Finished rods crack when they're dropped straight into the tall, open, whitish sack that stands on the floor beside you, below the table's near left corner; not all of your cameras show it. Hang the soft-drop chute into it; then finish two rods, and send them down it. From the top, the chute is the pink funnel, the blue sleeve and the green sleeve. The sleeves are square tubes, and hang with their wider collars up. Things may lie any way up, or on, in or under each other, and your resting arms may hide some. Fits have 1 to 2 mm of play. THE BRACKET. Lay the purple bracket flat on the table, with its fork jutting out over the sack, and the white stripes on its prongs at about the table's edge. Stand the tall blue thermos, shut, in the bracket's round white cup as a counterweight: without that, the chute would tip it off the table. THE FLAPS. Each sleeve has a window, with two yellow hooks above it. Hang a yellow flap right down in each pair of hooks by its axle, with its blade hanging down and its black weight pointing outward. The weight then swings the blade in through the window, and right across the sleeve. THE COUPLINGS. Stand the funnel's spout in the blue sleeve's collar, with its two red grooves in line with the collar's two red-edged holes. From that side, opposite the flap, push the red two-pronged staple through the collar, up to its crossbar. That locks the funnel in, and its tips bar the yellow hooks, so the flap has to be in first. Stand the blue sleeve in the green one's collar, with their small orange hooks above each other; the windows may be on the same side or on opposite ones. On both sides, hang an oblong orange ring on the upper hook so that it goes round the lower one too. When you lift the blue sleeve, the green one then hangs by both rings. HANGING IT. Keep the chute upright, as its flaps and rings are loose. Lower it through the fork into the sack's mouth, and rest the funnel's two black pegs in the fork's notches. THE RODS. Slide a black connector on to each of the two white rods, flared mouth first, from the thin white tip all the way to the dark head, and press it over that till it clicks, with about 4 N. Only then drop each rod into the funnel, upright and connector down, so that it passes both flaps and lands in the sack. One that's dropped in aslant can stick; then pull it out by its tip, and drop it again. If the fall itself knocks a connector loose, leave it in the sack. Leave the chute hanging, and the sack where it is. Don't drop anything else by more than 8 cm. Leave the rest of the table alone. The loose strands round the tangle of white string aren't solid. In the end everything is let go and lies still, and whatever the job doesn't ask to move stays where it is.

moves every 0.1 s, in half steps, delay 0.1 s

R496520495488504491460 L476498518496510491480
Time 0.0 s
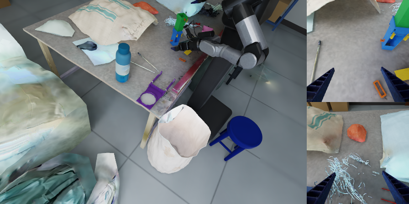C554 R609652619432557545555500583104e693647556 L573684508452558566580498560104e644621414

R493540490476508485460 L454496535490518480480
R488528491483506490460e491490544 L453484533494514492490
R492538493484506489466e507488545 L461482537494514492500
R496556491481506484478 L462486546490516483500
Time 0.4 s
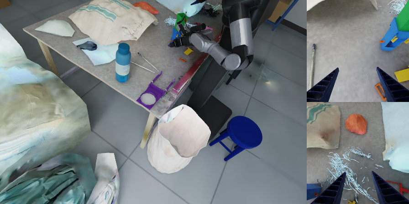C554 R608658618439568541560506580052e690646561 L567684513465566566585492552085e626627413

R493550488482506486491 L455478547492514489500
R498554487482508486500e498490527 L473464541490510487500
R502564483479508486500e507490532 L486452541486510485500
R508564484484506485500 L485444546489510488500
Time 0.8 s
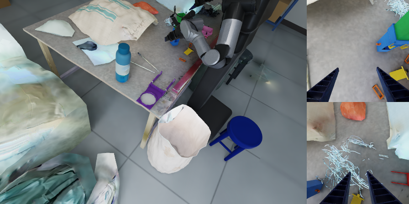C554 R608670615448579534565511575037e689645566 L562680521481576563588485545085e601632421

R508560481484508485500 L498440537486506488500
R510558480481510484500e498490524 L512438529482504489500
R510556480481510484500e503486533 L518432534483506490500
R508534494493504490500 L510458523492506496500
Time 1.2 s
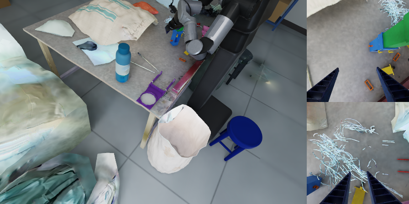C554 R610682612459588526571513569037e688643570 L563668527491584553588481544085e580632435

R507526490490504490500 L511462524489504498500e431462548
R512532486485508486500e492486526 L525458529480502493500e412446579
R511536482484508485500e491484532 L524444542479504496500
R516534488484508482500 L527452545478504497500
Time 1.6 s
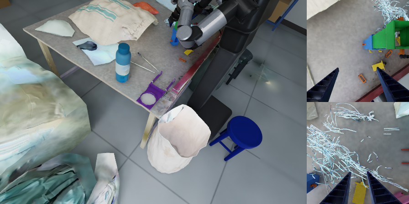C554 R612689609468593519576513564037e686641574 L567659533496590543588482545085e565624450

R514528485482510483500 L528456554478504497500e439420612
R512524486484510485500 L527460552479504499500e446402601
R514522485482510483500e483478533 L521464554477504503500
R516518485481510482500e483472540 L526470558474502502500
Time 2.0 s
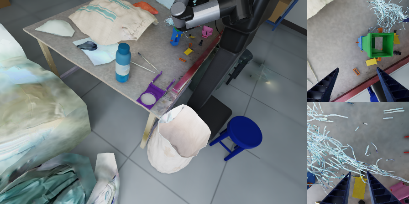C554 R615695605480598508581511557037e682639577 L574650543500596527588488545085e555610473

R517516492487508482500 L525474553476502501500e501416600
R512514489486508485500 L519484546478500501500e511430584
R510512487488506487500 L516492541481498502500
R508508491489506488500e491478527 L515496534484500502500
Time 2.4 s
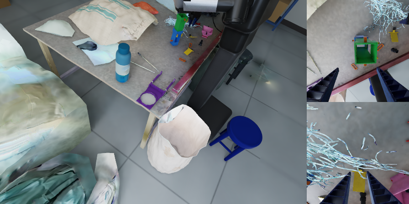C554 R618698603492600499586507551037e678635582 L579646553500599510589496546085e555595492

R507506492491506492500e496476531 L514496525488500501500
R510504503497504492500 L510498520490500500500e514460532
R505504496495502494500 L508498517493500500500e511458524
R505506494492504493500 L498498511
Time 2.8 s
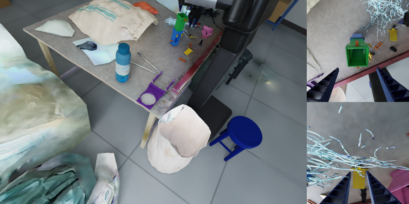C554 R620699602498600493588505547037e676631586 L582645558500600502589499545085e559589501

R506508491491504492500e490480520 L500500503
R505508494491504492500e493476523
R508508501494504492500 Le496466498
R506508495494506492500 Le495456496
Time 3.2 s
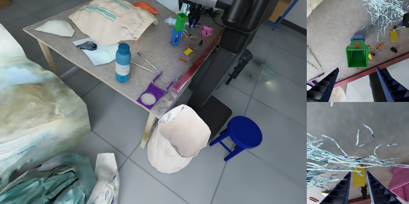C554 R621701601503599487590503544037e674628589 L582645559500600501589500546085e560587502

R505508494492506493500 L493496500
R502504493494502495500e492482516
Re499484516
R502500506 Le499474498
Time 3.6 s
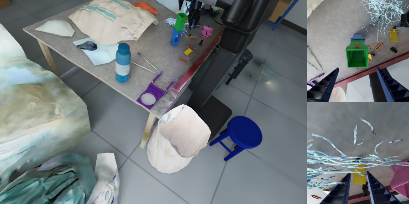C554 R622702599507598482591502542037e672626590 L582645559499600501589501546085e559583502

Le499474498
hold
hold
hold
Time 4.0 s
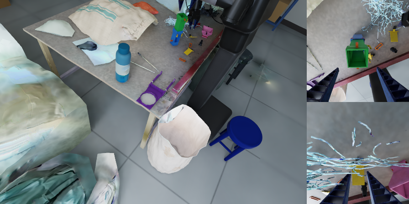C554 R622702600507598483591501542037e672625591 L582645559499600501589501546085e559580502

hold
hold
hold
hold
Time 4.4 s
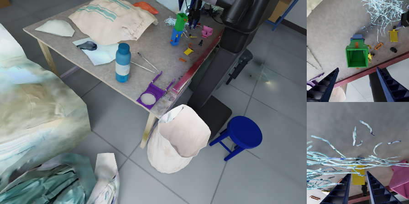C554 R622702600507598483591501542037e672626591 L582645559499600501589500546085e559580502

hold
R502530493
R504556485499500498500
R509558478
R506542485
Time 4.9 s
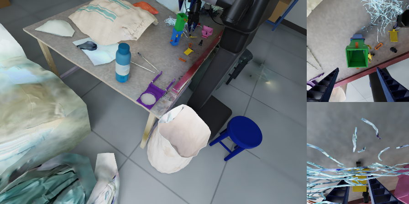C554 R622709598507598482591501542037e671627589 L582645559499600501589500546085e559580502

R507534490499500498500
R504524492e493496500
R504514495e495494504
R502508503
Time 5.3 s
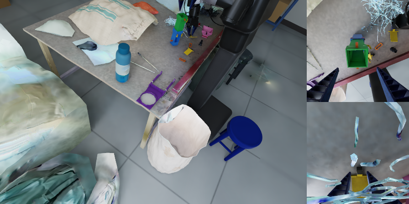C554 R623715596508598481591501542037e670628588 L582645559499600501589500546085e559580502

R500508500
R499504498500498500464
R499502498500498500464
R499502498500500500478
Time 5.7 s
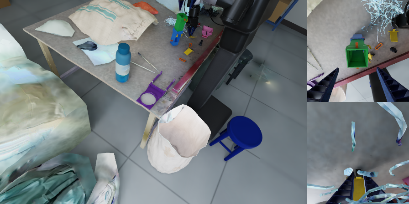C554 R623716596508598482591500542017e670627588 L582645559499600501589500546085e559580502

R499500498500500500489
R499500498500500500489
R499500498500498500489
R500488497
R500476497
R501472502
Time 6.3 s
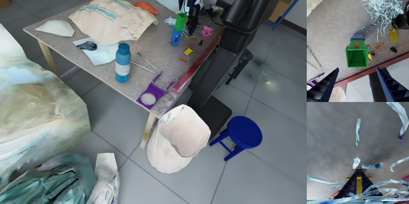C554 R623714596508598482591500542012e670627588 L582645559499600501589500546085e559580502

R501472502
R501482502
R501494502e503492510
hold
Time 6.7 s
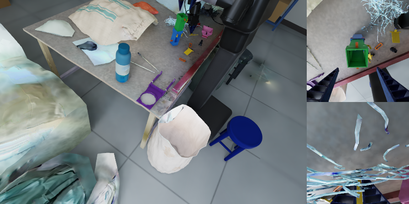C554 R623710596508598482591500542012e671627589 L582645559499600501589500546085e559580502

R502500503
hold
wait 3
R503486498505498514490
R504474495513494528490
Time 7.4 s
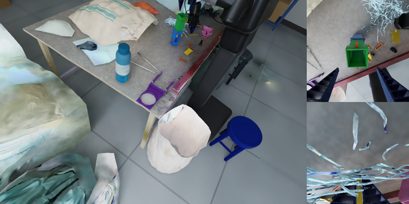C554 R623710596507598483591501542012e674626590 L582645559499600501589500546085e559580502

R506470491517492532490
R502470486518492534490
R503470488518492534490
R504470485517492532490
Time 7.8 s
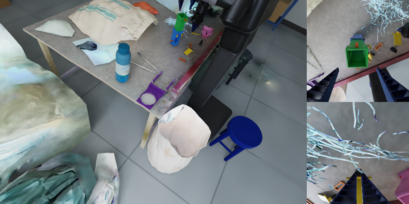C554 R624704595484599495586516548012e694629590 L582645559499600501589500546085e559580502

R504470485519492531490
R504472482519492531490
R503470480519492531490
R503470480520492530490
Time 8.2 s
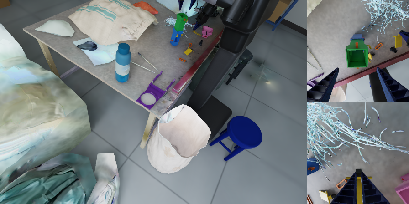C554 R624698593462592508578528556012e712630586 L582645559499600501589500546085e559580502

R501470479520490530490
R502470476519488528490
R500470477519486528490
R496468475519486528490
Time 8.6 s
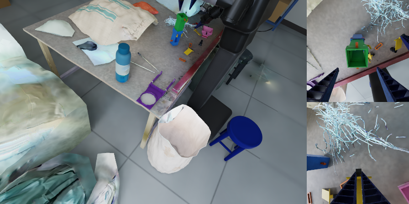C554 R623691589441579517566535566012e727627578 L582645559499600501589500546085e559580502

R498470474518484527490
R494470472515482526490
R493472470515480526490
R489472468515480526490
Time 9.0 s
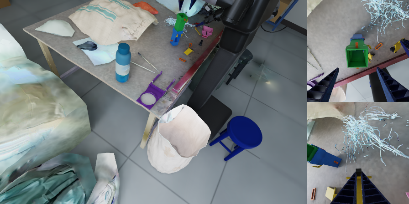C554 R621684584424562518549538579012e738623570 L582645559499600501589500546085e559580502

R487478467513478523490
R485478466511476522490
R483478468510474523490
R480478467508474524490
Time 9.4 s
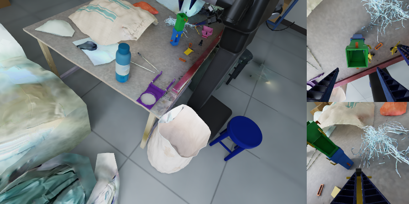C554 R618677577411545509528537589012e742619570 L582645559499600501589500546085e559580502

R478478471508472524490
R477478470508472524490
R474478472510472523490
R473476471507472522490
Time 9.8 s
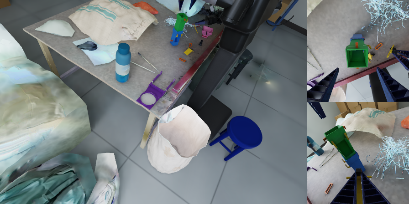C554 R613672571404527492502535594012e739616578 L582645559499600501589500546085e559580502

R471474475507472522490
R472474476508472524490
R471470482510472523490
R470468487509472521490
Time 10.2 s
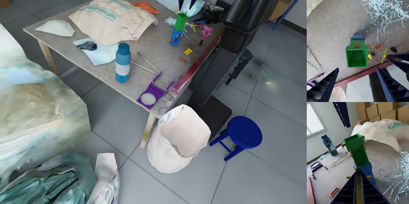C554 R606665565404511473477528593012e731616587 L582645559499600501589500546085e559580502

R470464493511472522490
R470466497511472522490
R468464501511470522490
R468464504513472520490
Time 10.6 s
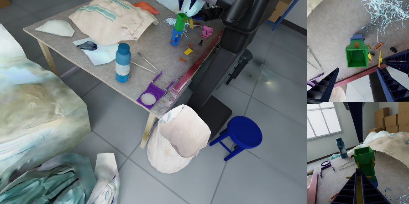C554 R600657563411498454454516588012e719616595 L582645559499600501589500546085e559580502

R465468507514472522490
R464474505511472522490
R478488507507484512490
R492500506
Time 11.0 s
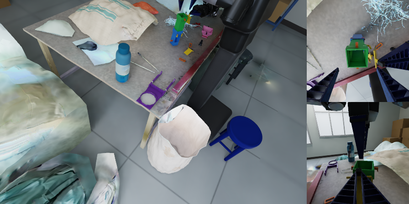C554 R594650564423490437437501578012e706617600 L582645559499600501589500546085e559580502

R500504500
hold
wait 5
R496500498
R493500498
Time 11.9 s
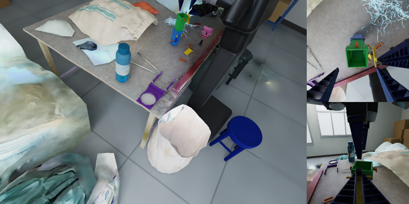C554 R593650564424490436436500577012e704617600 L582645559499600501589500546085e559580502

R489504496
R486508495
R490504500
R493502508
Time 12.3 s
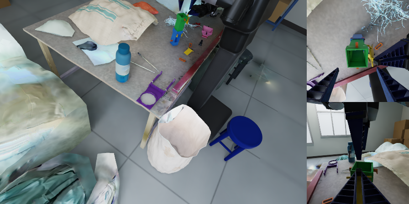C554 R591651563424490436436500577012e703618599 L582645559499600501589500546085e559580502

R494502505500512497490
R493500498500524497490
R498498494500528500490
R498496494498528501490
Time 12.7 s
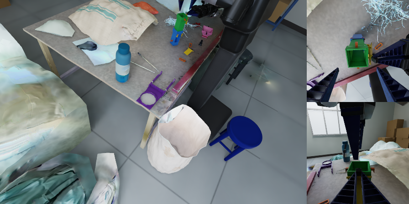C554 R590652564417492445445500584012e707619598 L582645559499600501589500546085e559580502

R499504496498516501490
R502510496
R500516503498502504490
R501516502496502505490
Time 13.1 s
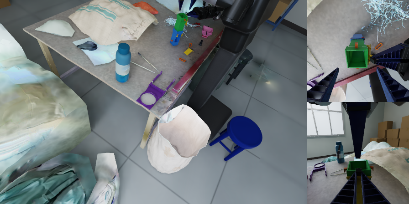C554 R590653563412490453453500588012e711622594 L582645559499600501589500546085e559580502

R501514504496502505490
R501508504
R501508504500500503490
R501508504498500504490
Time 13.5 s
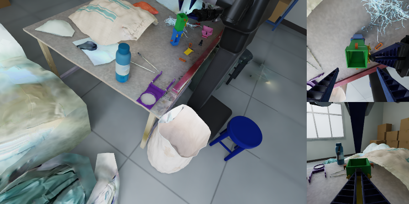C554 R590655562412486454453500588012e710626591 L582645559499600501589500546085e559580502

R500510503496500505490
R501510502498500507490
R500508503
R500504503
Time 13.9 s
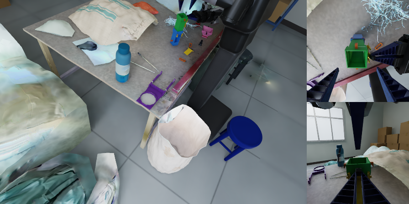C554 R590657563413482454453500588012e708628589 L582645559499600501589500546085e559580502

hold
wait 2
R501500502500502500514
R500500500500502500509
R500500503500500500506
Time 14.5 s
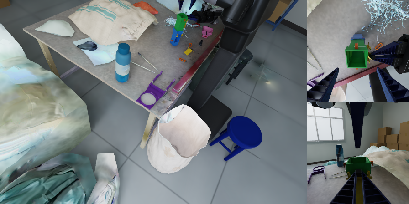C554 R590657563413482454453500588017e708628589 L582645559499600501589500546085e559580502

hold
hold
hold
R515504506
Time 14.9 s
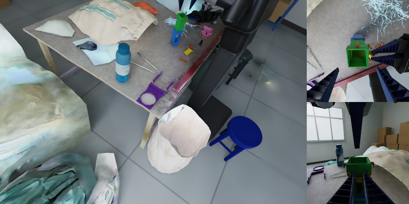C554 R590657563413482454453500588021e708628589 L582645559499600501589500546085e559580502

R527506512
R520506513
R517504512
R520504513
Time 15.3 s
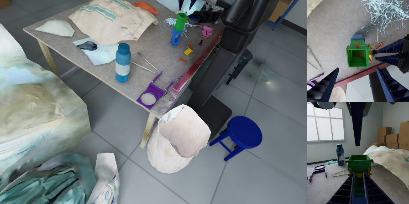C554 R594658565413482454453500588021e710627589 L582645559499600501589500546085e559580502

R520506513
R517504510
R513504508
R510504507
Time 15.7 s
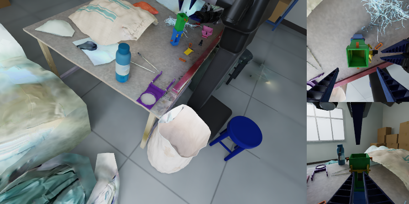C554 R597659566413482454453500588021e712627589 L582645559499600501589500546085e559580502

R509502508
R512502509
R512502509
R506502505
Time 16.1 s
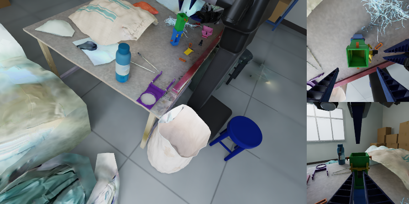C554 R599659567413482454453500588021e713626590 L582645559499600501589500546085e559580502

R502502503
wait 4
L500530500499500498500
L501560502
L503564498
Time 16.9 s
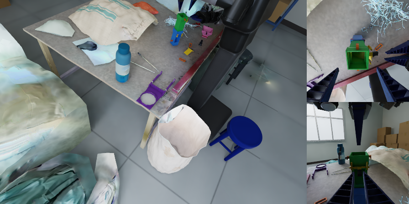C554 R600659568413482454453500588021e714626590 L582649559499600502589500546085e559581502

L503542498e501504502
L502528499497500500500e501494502
L496522498
L502524499
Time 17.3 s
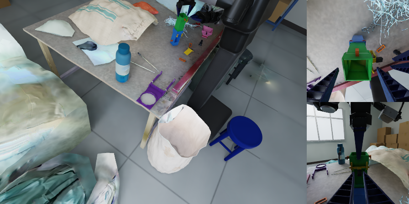C554 R600659568413482454453500588021e714626590 L582657559500600500589500546085e559583502

L502518499499500498460
L502508499499500498460
L502502499500500500460
L504502499500500500460
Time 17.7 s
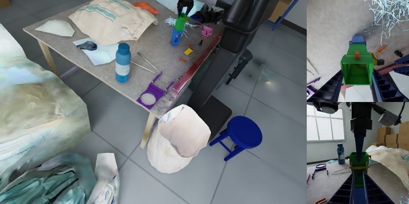C554 R600659568413482454453500588021e714626590 L582659559500600500589500546059e559584502

L502502499500500500460
L502502499500502500460
L502490499
L502478499
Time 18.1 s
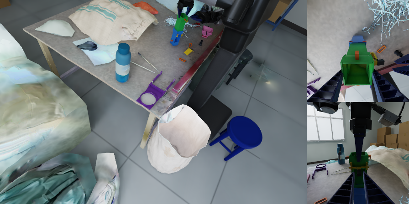C554 R600659568413482454453500588021e714626590 L582659559500600500589500546059e559584502

L500466503
L500464503e500466500
L498464501e499464498
L496466501
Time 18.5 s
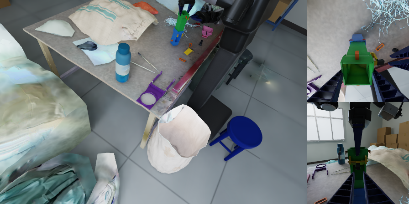C554 R600659568413482454453500588021e714626590 L582654559500600500589500546059e559580502

L498480501
L500492503
hold
hold
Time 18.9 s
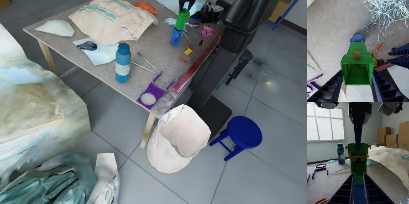C554 R600659568413482454453500588021e715625590 L582650559500600500589500546059e559578502

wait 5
R520508487512506489540 L493494480500514500490
R542518476523512480540 L487488460500530500490
R549520458523512477530 L481492449499534498490
R544520452523512477511 L483500448499536498490
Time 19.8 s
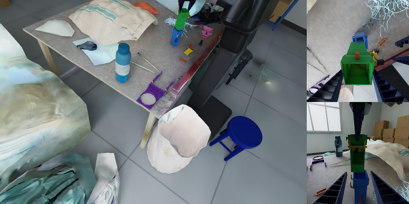C554 R605663565409496458459494591057e723621589 L580648554500600500595500532059e556576497

R541522451523512477500 L480506447500536500490
R538524451522512476500 L479506449500536500490e480486450
R534528452521510474500 L477510453500534500490e481486452
R528532454519510473500 L473512455500534500490
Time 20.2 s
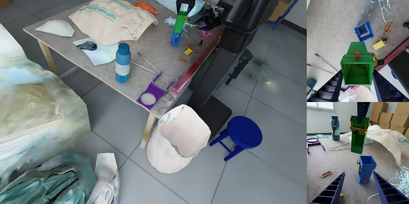C554 R614670556407520468465484592064e735615583 L576649543500600500600500505059e552575488

R519536458519506473500 L471518459500536500490
R510536460517504472500 L469520463500534500490
R501540464518500471500 L468522471499534498490
R495538466518496471500 L464526479498534501490
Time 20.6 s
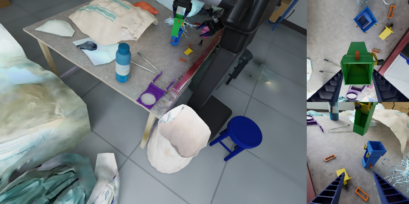C554 R618679550413544478465478591064e737617580 L569652536500600500598500478059e549575479

R491536472517494470500 L463530488500532500490
R488534474514494469500 L464532492499534498490
R487530477513492470500 L463536498498532501490
R489530478511490469500 L466538501500532500490
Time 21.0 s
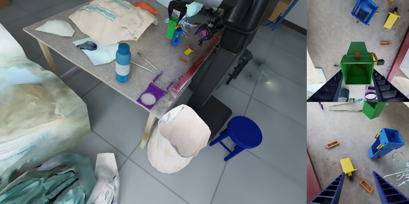C554 R617688545427566482457476587064e724625584 L562657534500600500588500453059e548577476

R488526484511488469500 L472546503499534498490
R488524487510488467500 L472550506500534500490
R490522490509486468500 L482560509500534500490
R492516493507486472500 L487560510498528501490
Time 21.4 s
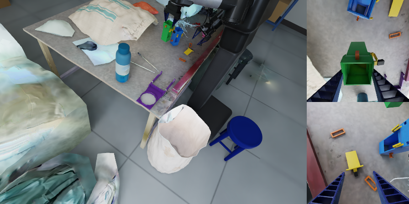C554 R616695542448583482445483581064e706631587 L556666536500600500572500431059e548581476

R494512499504492482500 L494544505497518500490
R493508500502494486500 L498536504499514498490
R497506500502494486500 L502536506500514500490e505530506
R493502500502494489500 L505534504500514500490e505530506
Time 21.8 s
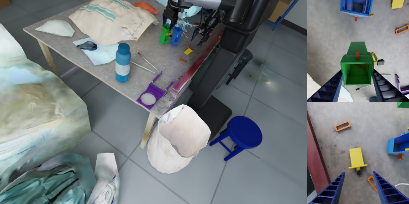C554 R616697541462591481437490577064e693632588 L555675539500600500561500421059e549586479

R496504501503494490500 L505526504499510498490
R495504504502496493500 L501520504500508500490
R497502500501498494500 L500518503500508500490
R497502500501498494500 L502518499
